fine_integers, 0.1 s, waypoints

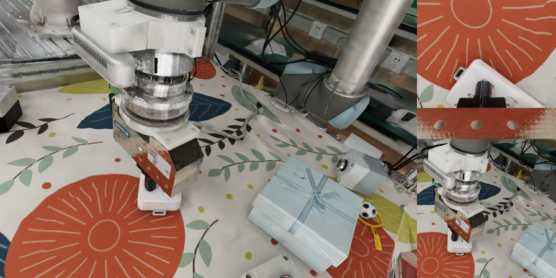R 583 37 40, 0 0 -100, 1 -100 0, 0. Camera 754 252 368, -65 -46 -61, -69 69 21
58320,3706,4000,-31398,-141,59,0

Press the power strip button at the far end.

58308,3708,5977,-31395,-142,30,0
